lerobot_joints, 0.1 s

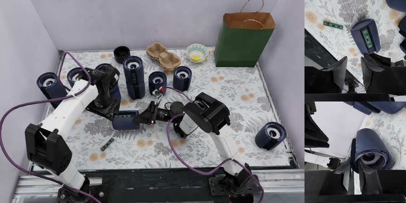R joints 37 131 48 88 -40 70, 293 80 83, 23 97 5, 40 -4 -92, 18. L joints -26 95 89 -81 -9 -88, 269 165 168, 11 11 -99, 89 -46 5, 34. Camera -178 11 952, 54 -1 -84, -6 -100 -3
{"right_j1.pos": 36.7, "right_j2.pos": 131.3, "right_j3.pos": 47.8, "right_j4.pos": 88.2, "right_j5.pos": -40.4, "right_j6.pos": 70.1, "right_grip.pos": 19, "left_j1.pos": -25.7, "left_j2.pos": 94.8, "left_j3.pos": 88.6, "left_j4.pos": -81.0, "left_j5.pos": -8.7, "left_j6.pos": -88.1, "left_grip.pos": 37}

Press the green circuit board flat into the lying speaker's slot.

{"right_j1.pos": 36.7, "right_j2.pos": 131.3, "right_j3.pos": 47.8, "right_j4.pos": 88.1, "right_j5.pos": -40.5, "right_j6.pos": 70.1, "right_grip.pos": 0, "left_j1.pos": -25.2, "left_j2.pos": 90.5, "left_j3.pos": 84.9, "left_j4.pos": -78.2, "left_j5.pos": -12.0, "left_j6.pos": -71.5, "left_grip.pos": 37}
